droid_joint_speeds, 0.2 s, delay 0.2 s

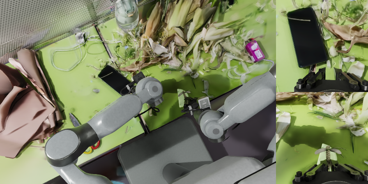R joints 33 46 -107 137 127 29 70, 340 -164 43, 50 -5 -87, -10 -99 0, 9. L joints -20 -67 75 -96 -149 1 -74, 482 15 43, 32 5 -95, 15 -99 0, 20. Camera 235 129 1230, 19 -9 -98, -43 -90 0

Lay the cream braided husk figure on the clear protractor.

[-0.07, 0.00, -0.03, -0.16, -0.02, -0.05, -0.14, 0.96, 0.11, -0.14, -0.01, 0.24, -0.06, -0.30, -0.08, 0.79]
